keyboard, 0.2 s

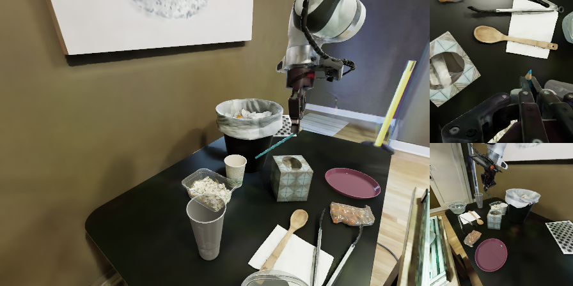R 227 249 555, -8 93 -35, -51 -34 -79, 6. Camera 553, -1 46 89, 100 3 0

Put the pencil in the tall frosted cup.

> a42 r15 s31 k2 e2 l5 x6
